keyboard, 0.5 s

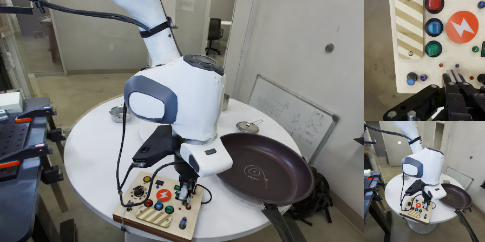R 40 424 331, 0 100 0, 31 0 95, 0. Camera 474, 3 51 86, 100 -7 0

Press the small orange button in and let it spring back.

> f8 x1
